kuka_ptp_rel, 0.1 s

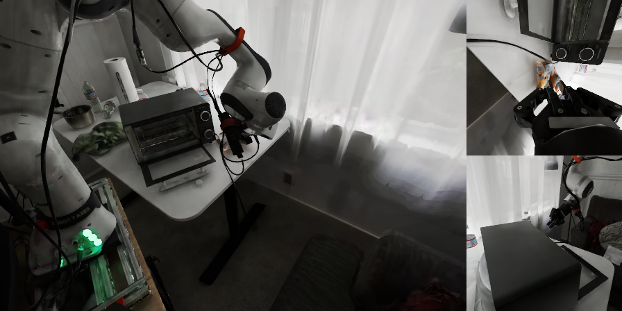R joints 6 29 -17 -117 69 117 -52, 578 63 131, 11 75 -66, 6 65 75, 24. Camera 145 -581 632, 42 66 -63, 81 -58 -6

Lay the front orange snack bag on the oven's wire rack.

PTP_REL {A1 0.02, A2 -0.06, A3 -0.05, A4 -0.04, A5 -0.06, A6 -0.02, A7 0.08}
GRIP(23.6)
